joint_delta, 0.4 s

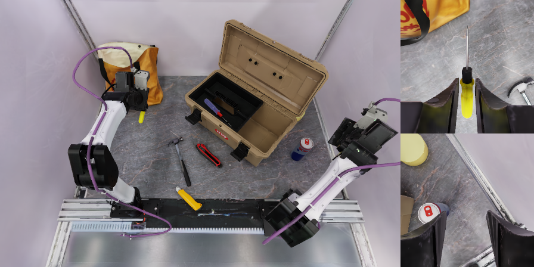R joints -51 52 60 -46 -14 -11, 199 -476 250, 69 -42 -59, -52 -85 -1, 56. L joints -1 90 76 -35 5 10, 406 285 181, 65 -11 -75, -21 -98 -4, 18. Camera -166 9 954, 49 3 -87, 1 -100 -3

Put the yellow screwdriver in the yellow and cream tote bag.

R500500500500500500501 L523540622577490431486
